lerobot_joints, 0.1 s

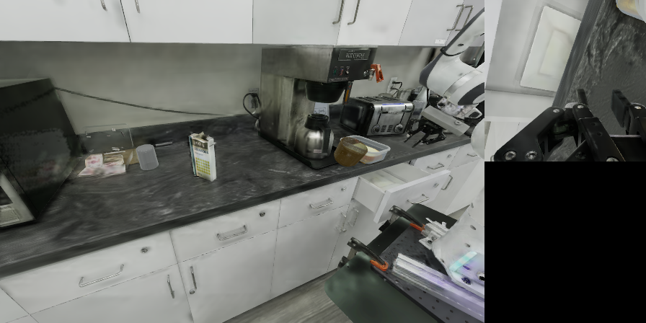R joints -45 1 -8 -147 50 158 -18, 395 309 281, 7 40 -91, -15 91 39, 32. Camera -636 45 619, 47 74 -48, 84 -54 -1
{"j1.pos": -45.2, "j2.pos": 0.5, "j3.pos": -8.3, "j4.pos": -147.2, "j5.pos": 50.5, "j6.pos": 158.1, "j7.pos": -18.5, "grip.pos": 36}

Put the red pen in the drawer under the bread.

{"j1.pos": -43.6, "j2.pos": 1.6, "j3.pos": -8.0, "j4.pos": -141.8, "j5.pos": 37.0, "j6.pos": 150.9, "j7.pos": -11.0, "grip.pos": 36}
